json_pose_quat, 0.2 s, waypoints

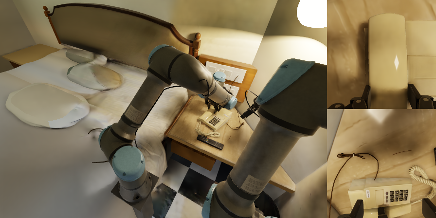R 625 -119 376, 11 34 -93, -94 34 1, 80. L 721 80 241, 14 -5 -99, -34 -94 0, 53. Camera -206 -9 1044, 65 35 -68, 47 -88 0
{"right": {"position": [0.625, -0.119, 0.376], "rotation": [0.146, -0.564, 0.806, 0.107], "gripper": 0.080}, "left": {"position": [0.721, 0.080, 0.241], "rotation": [0.011, 0.983, -0.171, 0.073], "gripper": 0.053}}

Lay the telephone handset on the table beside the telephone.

{"right": {"position": [0.623, -0.122, 0.383], "rotation": [0.144, -0.564, 0.806, 0.106], "gripper": 0.081}, "left": {"position": [0.720, 0.081, 0.238], "rotation": [0.014, 0.983, -0.170, 0.070], "gripper": 0.012}}
